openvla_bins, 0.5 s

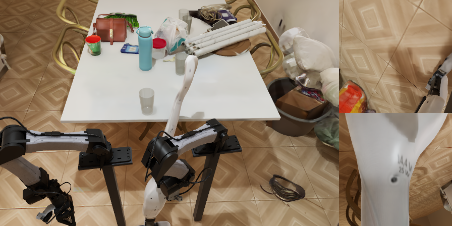R -23 319 1301, -46 18 87, -88 1 -47, 92. L -419 454 1148, 40 86 32, -38 -17 91, 94. Camera 907, 3 -70 -72

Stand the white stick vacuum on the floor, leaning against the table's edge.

130 129 126 129 128 125 255 128 128 128 128 128 128 255
